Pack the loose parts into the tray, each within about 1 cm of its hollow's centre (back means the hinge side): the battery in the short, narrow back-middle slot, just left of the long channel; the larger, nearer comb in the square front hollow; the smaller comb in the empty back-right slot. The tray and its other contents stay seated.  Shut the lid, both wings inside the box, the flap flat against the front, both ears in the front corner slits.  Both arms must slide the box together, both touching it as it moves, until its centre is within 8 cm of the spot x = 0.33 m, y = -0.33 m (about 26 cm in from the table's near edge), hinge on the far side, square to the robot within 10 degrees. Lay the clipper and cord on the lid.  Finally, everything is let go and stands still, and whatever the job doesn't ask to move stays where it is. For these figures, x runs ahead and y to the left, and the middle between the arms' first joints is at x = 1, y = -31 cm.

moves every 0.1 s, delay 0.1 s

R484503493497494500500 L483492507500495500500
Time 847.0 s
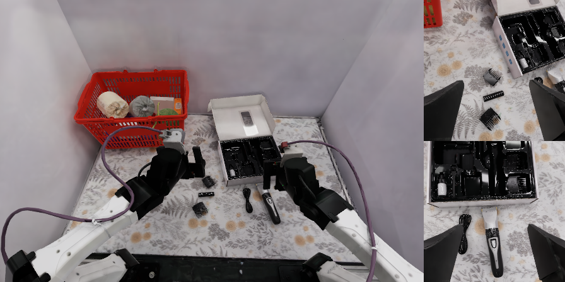C552 R558665346493551586599496510085 L484654354531539587594473478085

R467505486494488500500 L466483514500489500500
R445514481489482499500 L441483524500481500500
R431518480486480499500 L426480531502475499500
R425518483483482499493 L429489530503476499500
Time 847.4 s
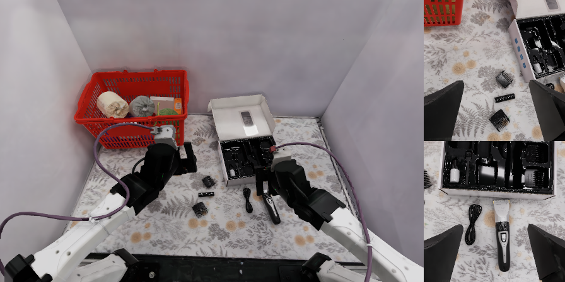C552 R546671341482560578596494527085 L469654360516542589596474495085

R424518484482485499493 L438499525504479499500
R425519486480488499490 L464499516504487499500
R426522485479490498495 L482499510504494499500
R428525484479492496500 L495495507504498499500
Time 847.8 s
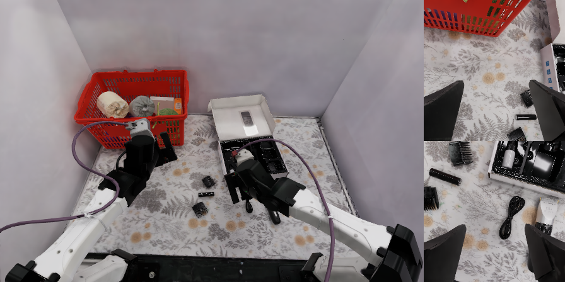C552 R522680337474576560590496544074 L455656364501542591596474511085

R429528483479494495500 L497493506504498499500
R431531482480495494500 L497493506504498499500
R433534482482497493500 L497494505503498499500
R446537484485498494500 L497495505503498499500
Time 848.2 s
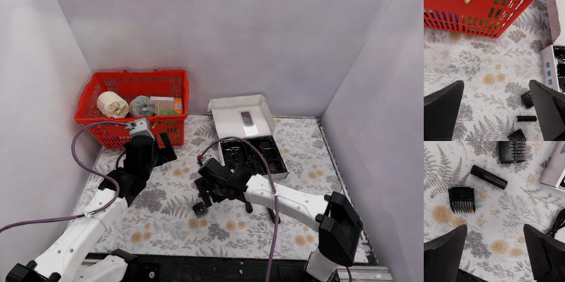C552 R499692334476588542585498552074 L454655365501540591596473511085

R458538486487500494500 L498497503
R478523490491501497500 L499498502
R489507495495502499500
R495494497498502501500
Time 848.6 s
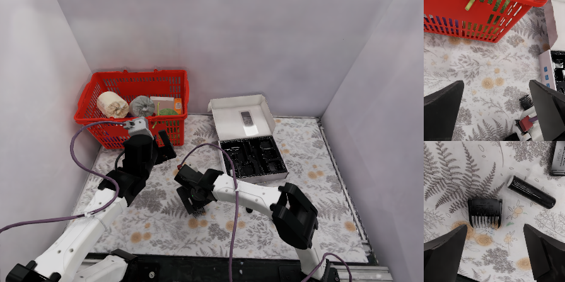C552 R490704331482593531584498554074 L454653366500538592596473511085

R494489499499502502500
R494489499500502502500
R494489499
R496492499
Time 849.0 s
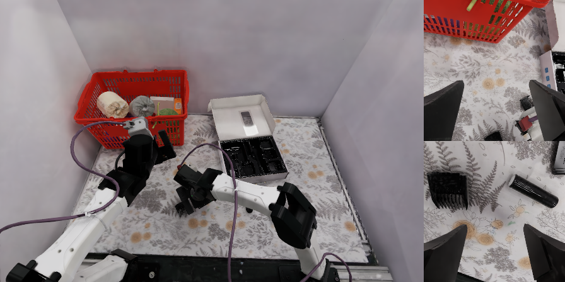C552 R489703331481593532585500553074 L454654366500538592596473512085

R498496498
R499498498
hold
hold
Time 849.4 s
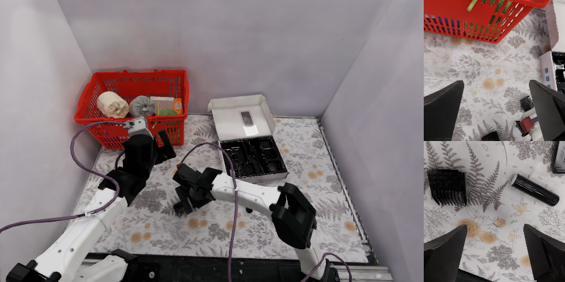C552 R489702330481593531585500552074 L454654366499538592595473512085

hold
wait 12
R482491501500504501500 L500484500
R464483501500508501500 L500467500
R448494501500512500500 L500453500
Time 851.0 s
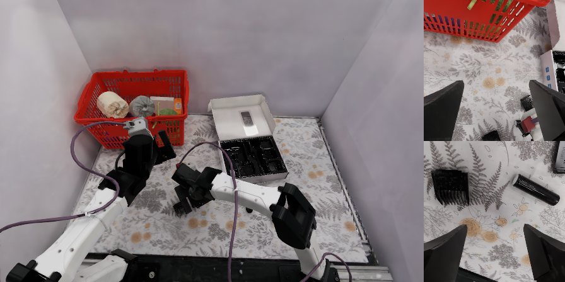C552 R483697332478592533586503550074 L454653366499541591596474513085

R450519496498515496500 L500443501
R479535492495513491500 L500460499
R503535493495510489500 L499481497
R518522496496507490500 L499496497
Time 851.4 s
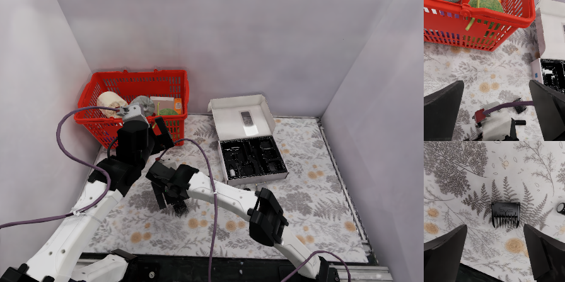C552 R467700330479592533590505544074 L454639367500538593595472512085

R514507501499505494500 L500497498
R511505503500504496500 L500493500
R509505503500503496500 L501491501
R507505503500503497500 L501490502
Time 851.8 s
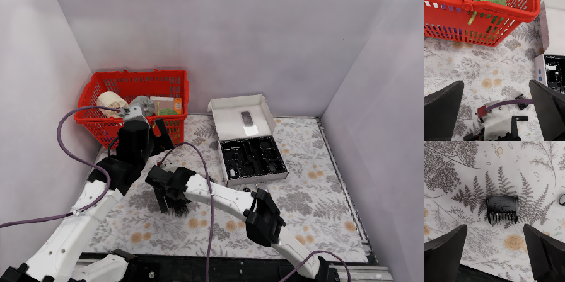C552 R468700330482593533591503541074 L454641366499541591596474513085

R506505503500502498500 L501490502
R504504503 L501494501
R503504502 L500497500
R502504501
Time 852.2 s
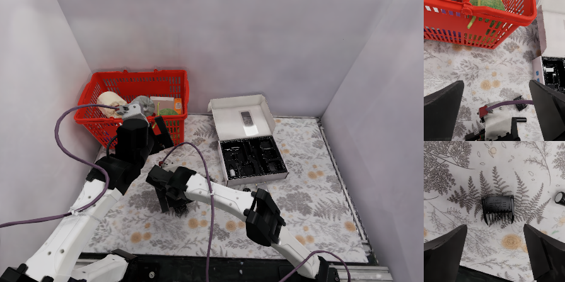C552 R470701330484593534592501539074 L454639366499539592596473512085

R501504499
R501504499
R500503499
hold
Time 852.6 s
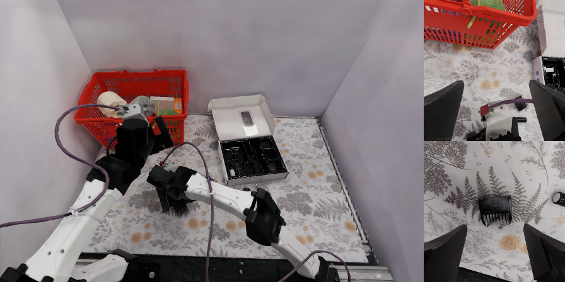C552 R471702330486593533592500539074 L454639366499539592596473512085

R497498500
R497498500
R498498500
R498498500
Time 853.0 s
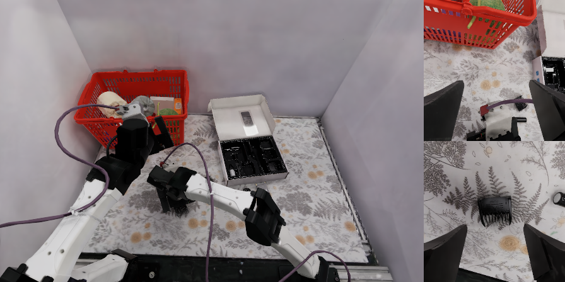C552 R470702330485593534592501539074 L454639366499539592596473512085

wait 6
R499506499500496500500
R498514500500492499500
R498521500500490499500
R498524499499490499500
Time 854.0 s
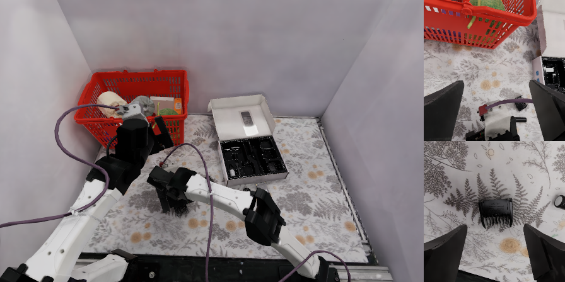C552 R470704331484593534591500542074 L454639366499539592596473512085

R498522498499492499500
R497518498499495500500
R498515499499496500500
R499514498498497500500
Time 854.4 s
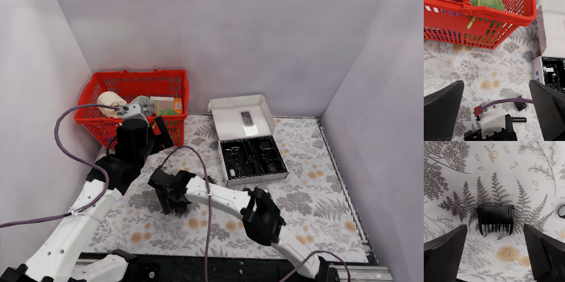C552 R470707331483592534589500546074 L454639366499539592596473512085

R500512497498497499500
R500511497498498499500
R501511497498498499500
R501511497497498499500
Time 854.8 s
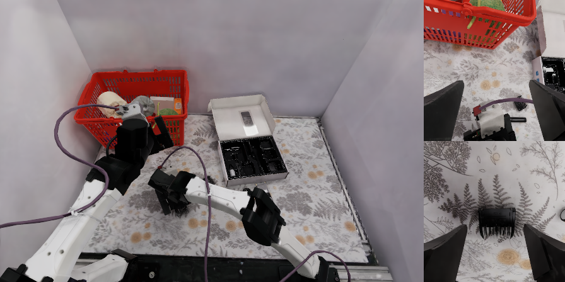C552 R469708331482592534589500547074 L454639366499539592596473512085

R502510497498498499500
R502508497
R502507499
R501503500
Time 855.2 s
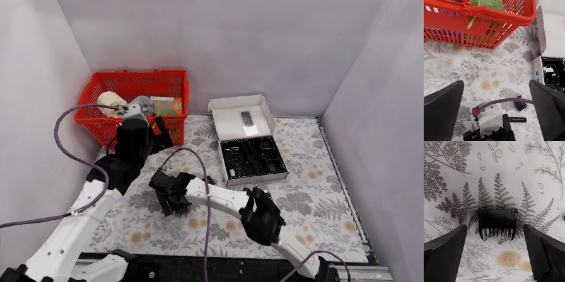C552 R470710330482593532588500548074 L454639366499539592596473512085

hold
hold
hold
hold
R500500501500501500460
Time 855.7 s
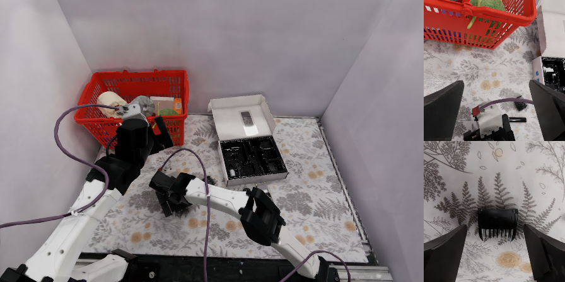C552 R470710330482593532588500548074 L454639366499539592595473512085

R500500501500501500460
R500500501500501500460
R500499500500500500460
R500499501500500500460
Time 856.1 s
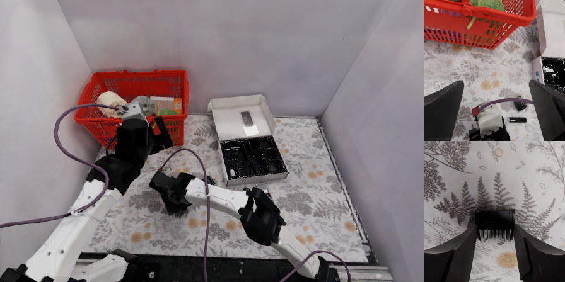C552 R470710330482593532588500548047 L454639366499539592595473512085

R500499500500500500460
R500489500
R500479500
R515468507500502500490
R531460513500503500490
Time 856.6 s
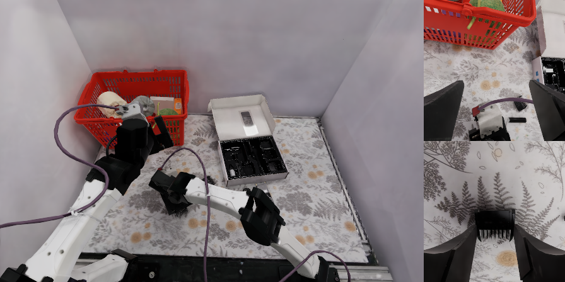C552 R469708331482593532588500548047 L454639366499539592595473512085

R554456524500505500490
R568445532501506501490
R571437538503506504490
R569439540504506506490
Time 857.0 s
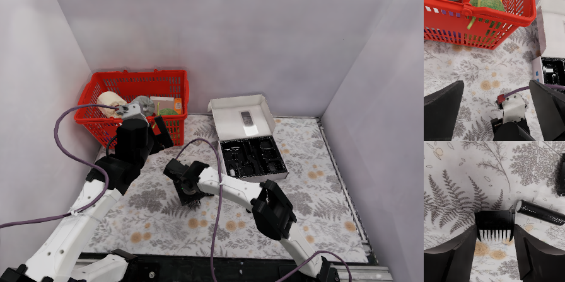C552 R488701341488594532592498540047 L454639366499539592595473512085

R570450537503505504490
R570459535502504503490
R570466535502505502490
R571469534503505502490
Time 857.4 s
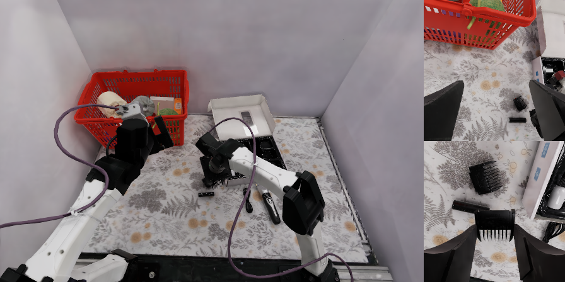C552 R511691356490593535596500529047 L454639366499539592595473512085

R572474534503507502490
R572479535504508502490
R558496529504506502490
R544512523504504502490
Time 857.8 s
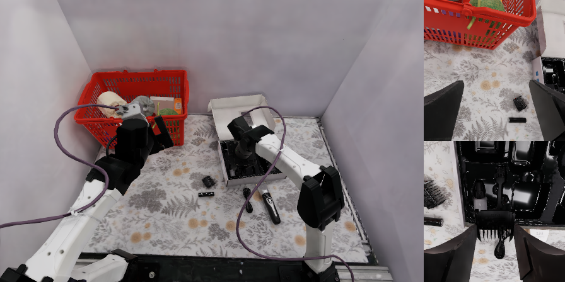C552 R536689369495593536599499515047 L454639366499539592595473512085

R519509511504499503490
R501498506506496504490
R491488505507496504490
R492486503506496503490
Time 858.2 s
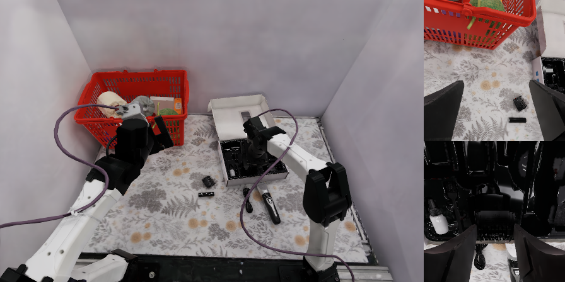C552 R543695372496593536599499513047 L454639366499539592595473512085

R493486500505497503490
R494486499504497502490
R494487498504498502490
R495487499503498502490
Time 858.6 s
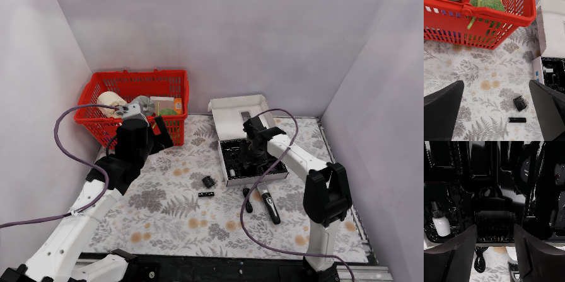C552 R542694372494593537599500515047 L454639366499539592595473512085

R497491499
R499497499
hold
R501503500
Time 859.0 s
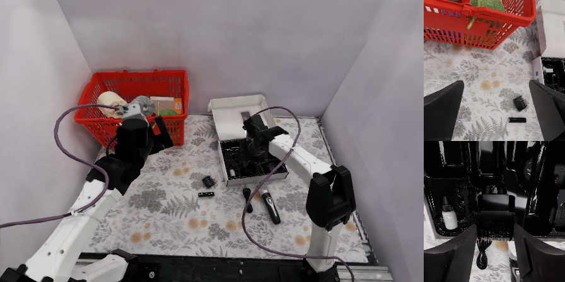C552 R541691372492591540599501516047 L454639366499539592595473512085

R501503500
R501503500
R501503500
R501503500
R501503500
R501503500
R501503500
R501503500
R501502500
R501502500
R500502500
R500502499
R500502499
R500507500
R499511500498500499490
R499514500497500498490
R499515500497500498490
R500511500
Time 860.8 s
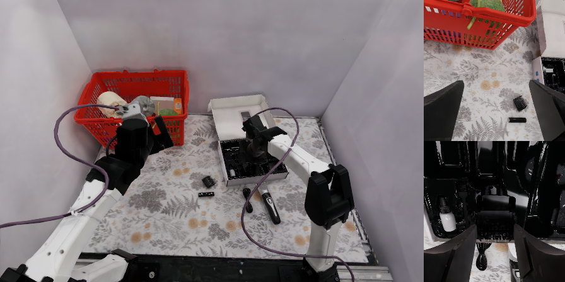C552 R541694371493593537599501516047 L454639366499539592595473512085

R499507500499500499490
R499503501
R499503501
R499502501500500500514
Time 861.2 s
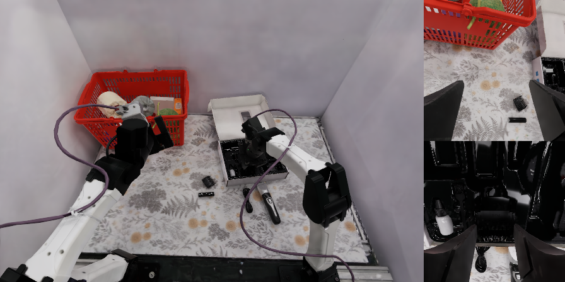C552 R541696371494593536599500516047 L454639366499539592595473512085

R499501501500500500513
R499501501500500500513
hold
hold
